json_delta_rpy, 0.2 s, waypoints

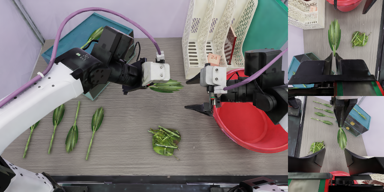R 268 -119 244, 21 90 -37, 94 -9 33, 72. L 315 9 224, 23 -70 -68, -95 -2 -30, 7. Camera -7 4 707, 50 2 -86, 1 -100 -2

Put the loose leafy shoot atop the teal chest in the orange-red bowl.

{"right": {"position": {"x": 0.1, "y": 0.0, "z": 0.0}, "rotation": {"roll": 0.0, "pitch": -0.1, "yaw": 0.0}}, "left": {"position": {"x": -16.3, "y": -10.7, "z": -6.0}, "rotation": {"roll": 0.4, "pitch": -1.5, "yaw": -5.9}, "grip": 0.02}}
